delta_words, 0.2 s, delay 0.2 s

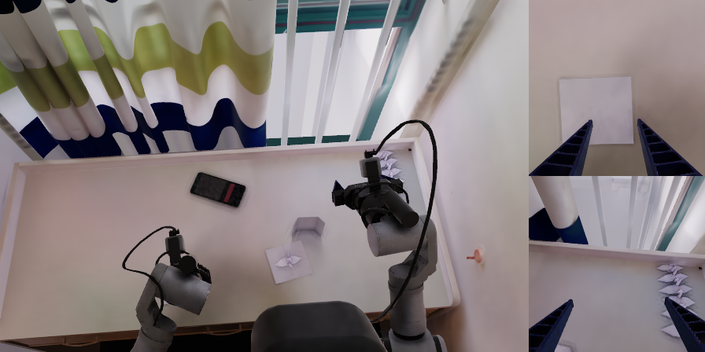R 226 1036 511, -16 59 79, 98 -1 20, 103. L -211 1178 296, -11 93 36, 97 2 23, 54. Camera 1228, -1 89 45, 100 1 0

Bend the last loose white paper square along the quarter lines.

L right 1 down 22 tipaway 0 open 1
